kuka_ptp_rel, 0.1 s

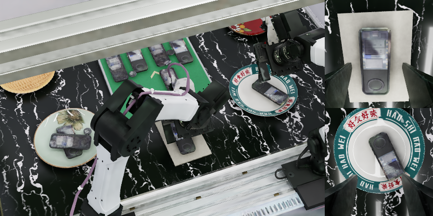R joints 7 66 45 -35 2 5, 267 -277 117, 55 1 -83, 1 -100 0, 64. L joints -65 107 64 -31 -32 -60, 217 6 31, 58 2 -81, 1 -100 -1, 78. Camera -522 323 1198, 57 -20 -80, -33 -94 0

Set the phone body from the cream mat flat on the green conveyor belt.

R: PTP_REL {A1 0.23, A2 0.08, A3 0.22, A4 0.00, A5 0.27, A6 0.27}
L: PTP_REL {A1 0.02, A2 -0.03, A3 -0.13, A4 0.08, A5 0.01, A6 0.03}
L: GRIP(77.8)
